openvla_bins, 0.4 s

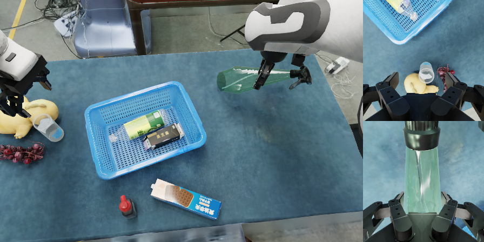R 263 -143 784, -6 52 85, -39 77 -50, 64. L -387 -54 624, -1 47 88, -34 83 -44, 85. Camera 766, 1 -47 -88

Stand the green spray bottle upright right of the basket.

130 147 102 103 178 112 71 128 128 128 128 128 128 255
